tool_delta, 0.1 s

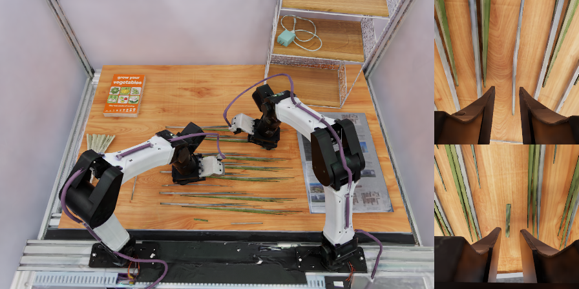R 160 928 541, -19 98 5, 13 -3 99, 21. L -124 926 410, 19 98 4, 3 3 -100, 23. Camera 960, -2 86 50, 100 2 0

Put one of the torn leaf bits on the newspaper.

R498499507501499505501 L500500500500500500501
